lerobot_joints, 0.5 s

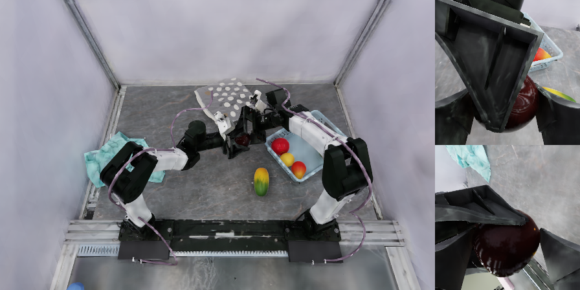R joints 21 98 73 -31 -45 31, 311 -47 180, 13 79 -60, 14 -61 -78, 89. L joints -38 100 45 50 38 2, 301 -57 181, 25 -97 -5, -97 -25 2, 75. Camera -165 16 950, 50 2 -87, 0 -100 -3
{"right_j1.pos": 21.3, "right_j2.pos": 98.0, "right_j3.pos": 73.3, "right_j4.pos": -31.1, "right_j5.pos": -44.6, "right_j6.pos": 30.9, "right_grip.pos": 100, "left_j1.pos": -38.5, "left_j2.pos": 99.5, "left_j3.pos": 44.9, "left_j4.pos": 50.2, "left_j5.pos": 37.5, "left_j6.pos": 1.8, "left_grip.pos": 85}

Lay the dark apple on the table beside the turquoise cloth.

{"right_j1.pos": 13.8, "right_j2.pos": 96.6, "right_j3.pos": 83.5, "right_j4.pos": -49.0, "right_j5.pos": -40.7, "right_j6.pos": 19.5, "right_grip.pos": 100, "left_j1.pos": -30.4, "left_j2.pos": 88.9, "left_j3.pos": 39.0, "left_j4.pos": 39.1, "left_j5.pos": 44.7, "left_j6.pos": 6.9, "left_grip.pos": 77}
